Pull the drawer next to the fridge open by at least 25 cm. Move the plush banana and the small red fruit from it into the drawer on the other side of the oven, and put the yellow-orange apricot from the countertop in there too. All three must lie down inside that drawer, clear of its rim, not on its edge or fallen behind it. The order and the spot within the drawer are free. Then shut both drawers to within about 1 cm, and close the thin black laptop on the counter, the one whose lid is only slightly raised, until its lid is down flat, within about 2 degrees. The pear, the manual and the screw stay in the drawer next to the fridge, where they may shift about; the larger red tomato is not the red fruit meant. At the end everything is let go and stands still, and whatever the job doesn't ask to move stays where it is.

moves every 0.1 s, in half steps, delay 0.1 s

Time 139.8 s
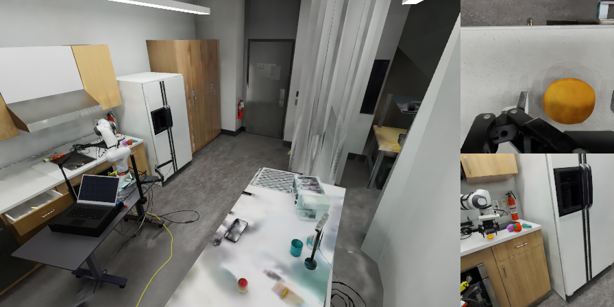C528 R119827896492599490456488411088e166711802

R493508500504498508500
R494506498504496508500
R494506498503496507500
R498504496501498506500
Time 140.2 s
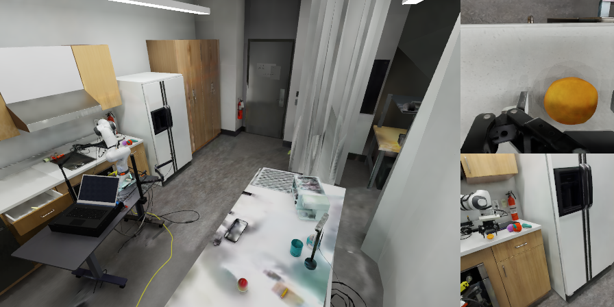C528 R119828897491599491456488411088e166712803

R499502494
R501498496
R501496496
R501492496
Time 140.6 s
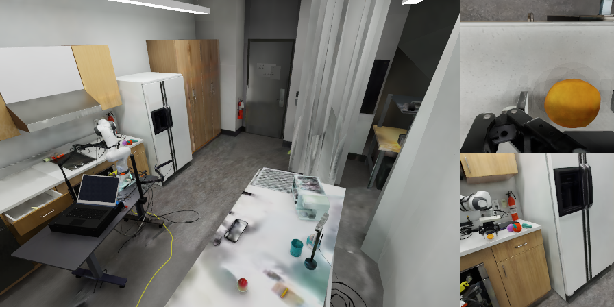C528 R118830897489599492457488411088e166712803

R499492497
R499494497
R499496497
hold
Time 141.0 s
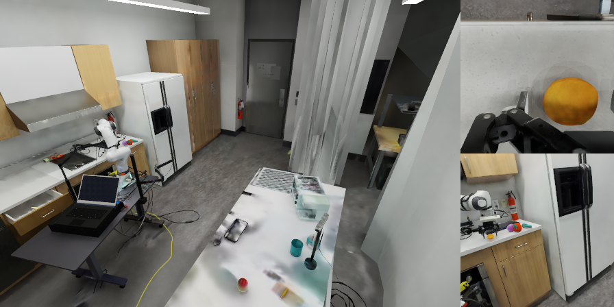C528 R118829896489599492457488411088e167711803

hold
hold
hold
R502500501501500498460
R502500501501500498460
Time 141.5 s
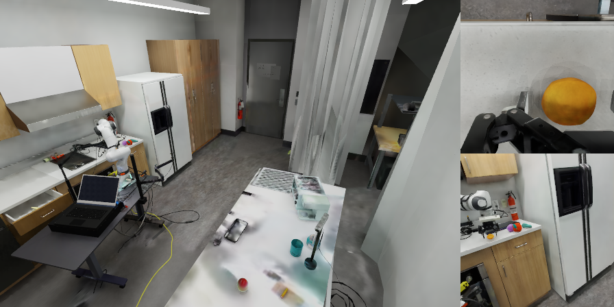C528 R118828896488599492457487411087e167711802

R502500501501500498460
R502500501501500498460
R502500501501500498460
R502500501501500498460
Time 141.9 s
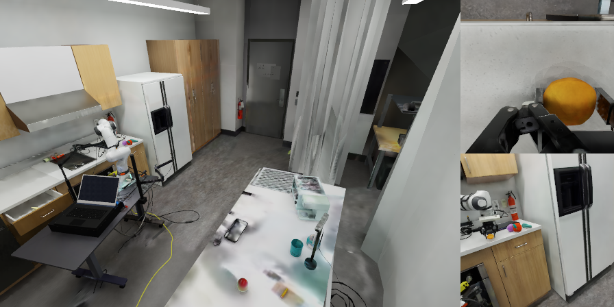C528 R118828896488599492457487411053e167711802

R502500501501500498460
R502500501501500498460
R502500501501500498460
R500500500501500498460
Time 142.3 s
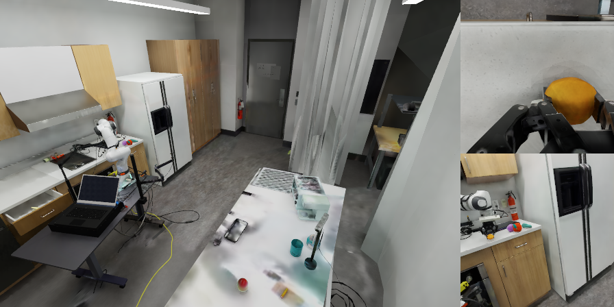C528 R118828896489599492457488411042e167711802

hold
hold
hold
hold
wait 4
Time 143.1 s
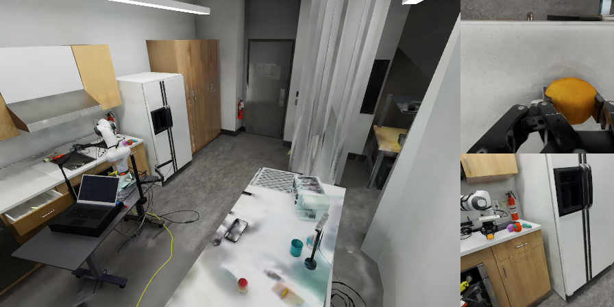C528 R118828896489599492458488410042e167711802

R514464500
R524426499
R557398487
R584384467497502501490
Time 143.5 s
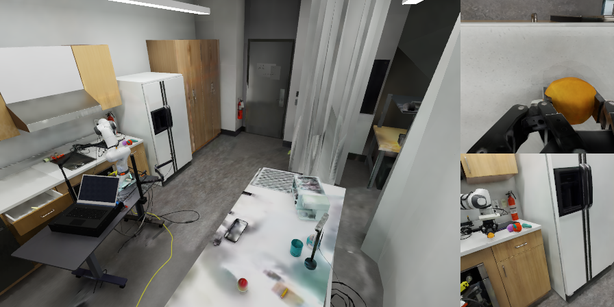C528 R120824898490599494457490410042e169709801

R589400441496504499490
R582422422496504499490
R568440411496504499490
R543462423
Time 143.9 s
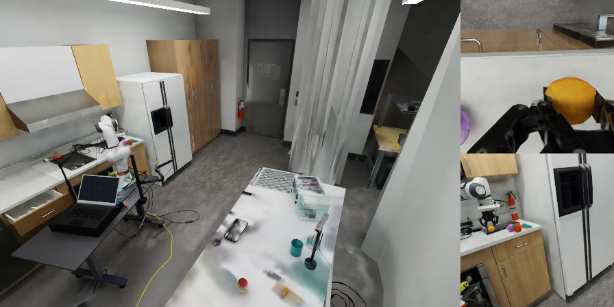C528 R133810894491600495455492411042e179700794

R522470419497502501490
R510474413498502499490
R503474404
R499476422
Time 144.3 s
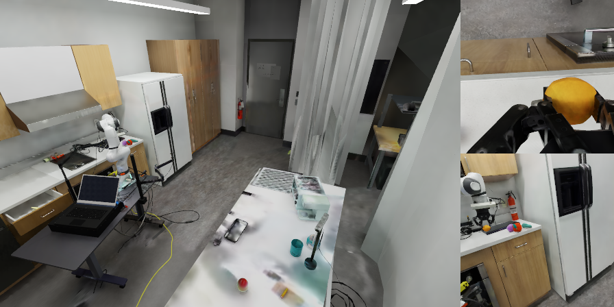C528 R137805882493600494454491412042e188694786

R494476422502502501490
R491476420502504501490
R486478409503504499490
R485480425
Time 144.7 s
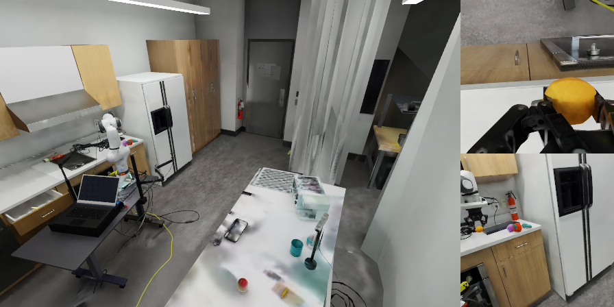C528 R136803870494600494453492412042e196690780

R486480424
R487478422503504502490
R485478414
R487480429503504499490
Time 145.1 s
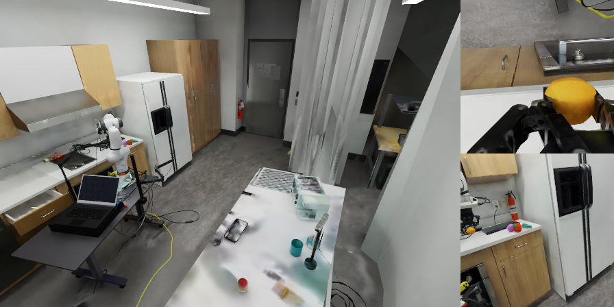C528 R133801858495600495452493413042e204689774

R486478426
R487478425503504499490
R487476415
R491478430
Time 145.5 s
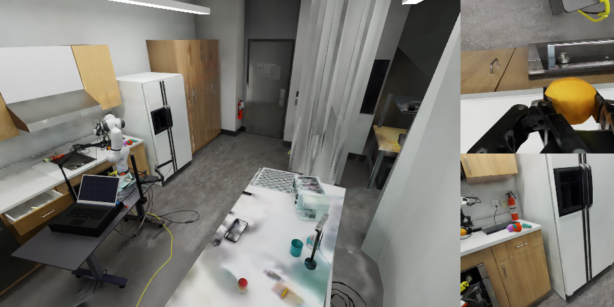C528 R131799846495600496451494413042e211688769

R491478427501504498490
R493476423
R491476412501504496490
R495478427
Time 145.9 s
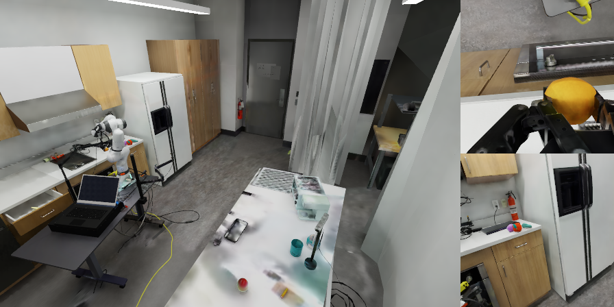C528 R128797835495600497450495414042e217688765

R496476426501504496490
R496476423501504496490
R492476414501504496490
R496478430
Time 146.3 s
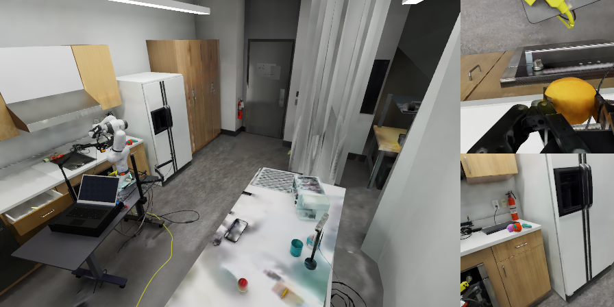C528 R125795823496600498449496414042e222689762

R495478427499504494490
R493478423499504494490
R491476412499506494490
R491480427498504496490
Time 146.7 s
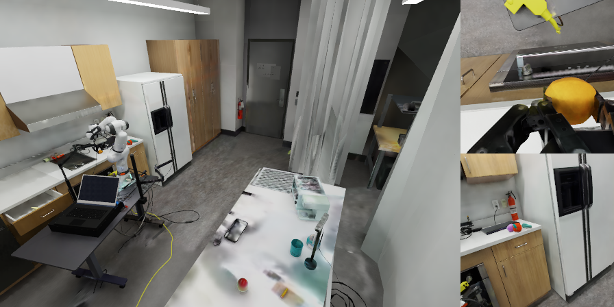C528 R123793812497600500448498415042e226690759

R490480421497504498490
R487480417495504497490
R485478406495506497490
R487480422496504495490
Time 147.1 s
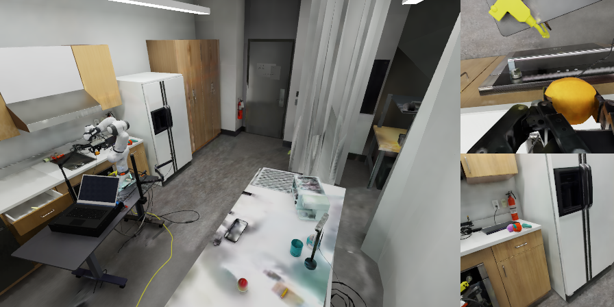C528 R121792801498600501447500415042e229691757

R486480419496504495490
R486482416495506497490
R482482407495506497490
R487482422495504497490
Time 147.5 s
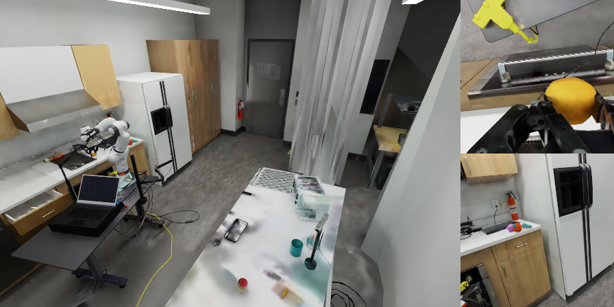C528 R118790789498600502446500416042e230691756

R486482419496504495490
R484482415494504494490
R479480405494506494490
R481480423494504494490
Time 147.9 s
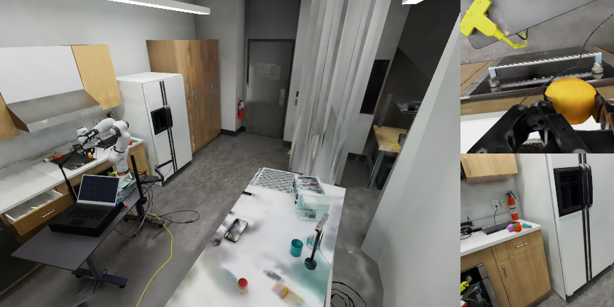C528 R116789777498600502444501417042e231691755

R476478420494504494490
R474480416494504494490
R469480405494504494490
R472484419494504494490
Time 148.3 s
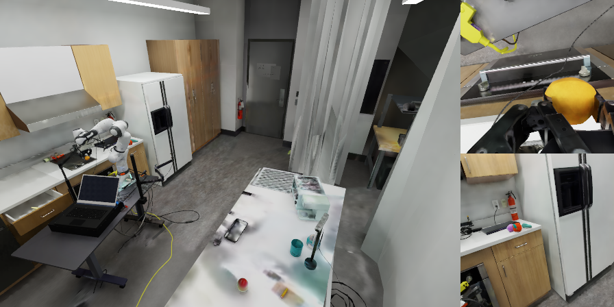C528 R113788766497600503443500418042e231691755

R469486417494504491490
R464488414494504491490
R458488403492504490490
R462490415492504490490
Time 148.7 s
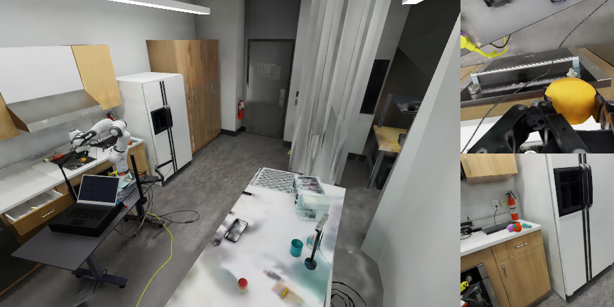C528 R110787755496600503442500419042e229691754

R458492415492504490490
R455494413492504490490
R448494404494504491490
R454494417493502493490
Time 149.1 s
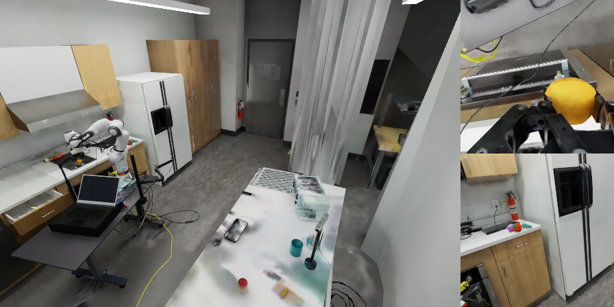C528 R106786745497600503441500419042e224690754

R449498414493502493490
R443500412491504492490
R434500404493504493490
R441502418493502493490
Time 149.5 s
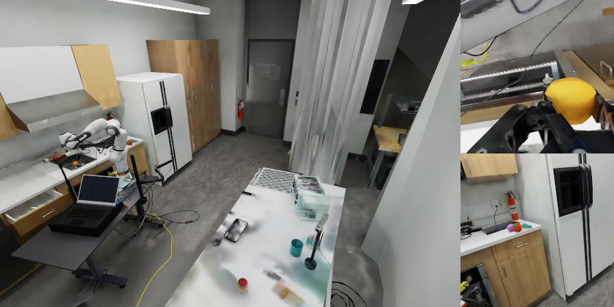C528 R101786734497600503440501420042e217689754

R434504418492502494490
R429506419493502496490
R422506415493502496490
R433506427494502494490
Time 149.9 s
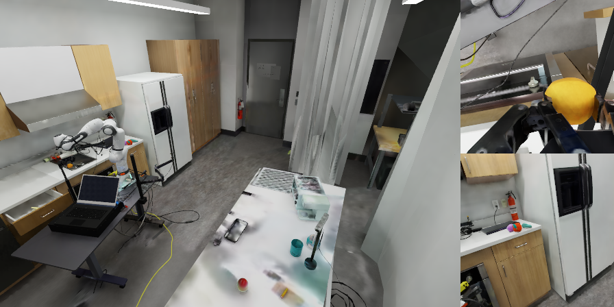C528 R094787723497600501439499421042e208688754

R429508427494502494490
R423508425494502494490
R415510418496502495490
R428510428496502495490
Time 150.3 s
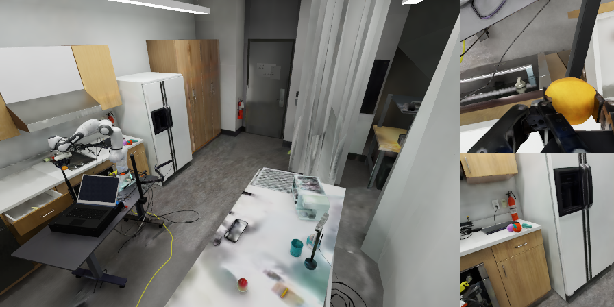C528 R087787714497600501438499421042e198689754

R425512429494502494490
R420514428494502494490
R412514423493502496490
R426512434494502494490
